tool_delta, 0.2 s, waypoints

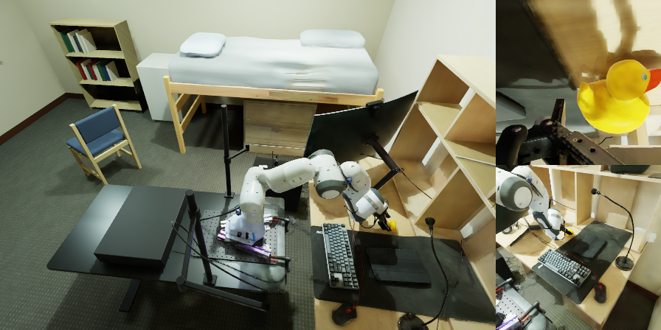R 804 1191 798, 68 69 -25, 35 0 94, 88. Camera 1233, 0 68 74, 100 0 0

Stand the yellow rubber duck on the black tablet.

R499505523498499498499
